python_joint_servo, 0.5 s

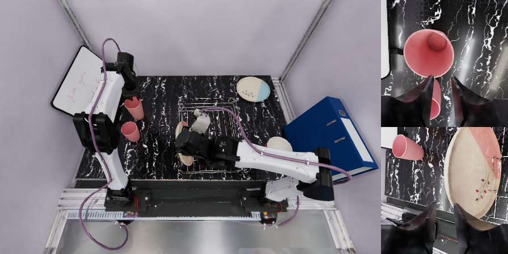R joints 73 84 76 -38 33 67, 171 58 235, 69 41 -60, 9 -87 -49, 27. L joints -4 114 112 -63 -8 -10, 447 299 183, 43 12 -89, 16 -99 -5, 26. Camera -120 11 854, 51 1 -86, 0 -100 -1
right.servo_j([1.280, 1.462, 1.322, -0.664, 0.571, 1.169])
right.gripper.move(0.027)
left.servo_j([-0.064, 1.994, 1.962, -1.104, -0.137, -0.177])
left.gripper.move(0.026)

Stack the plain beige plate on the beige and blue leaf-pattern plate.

right.servo_j([1.283, 1.459, 1.329, -0.689, 0.628, 1.173])
right.gripper.move(0.029)
left.gripper.move(0.027)
